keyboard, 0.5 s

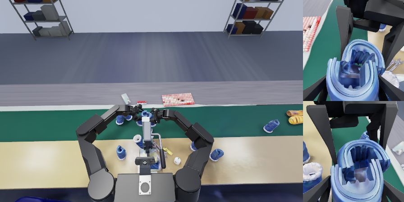R -21 948 627, -87 46 18, 15 -10 98, 63. L -60 943 640, 84 54 9, 10 2 -100, 66. Camera 1227, 0 77 64, 100 0 0

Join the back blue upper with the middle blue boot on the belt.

R> d2 x41 L> s1 q1 x41
